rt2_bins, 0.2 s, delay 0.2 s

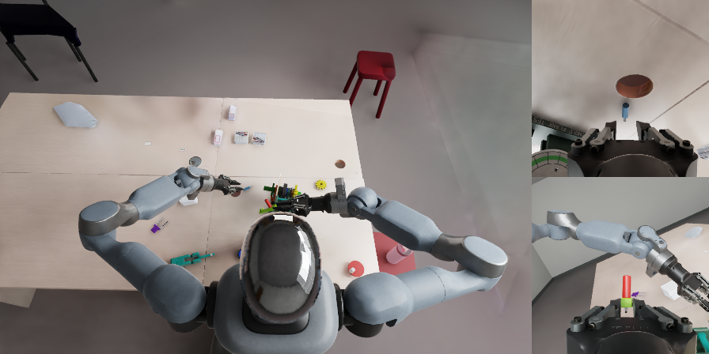R 357 -11 270, 2 97 -23, 91 -11 -40, 16. L 560 139 48, 33 -62 -71, 88 47 0, 28. Camera -116 27 1247, 52 0 -85, 2 -100 1

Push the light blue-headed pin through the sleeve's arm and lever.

0 128 128 128 128 128 128 255 129 126 121 128 128 128 183
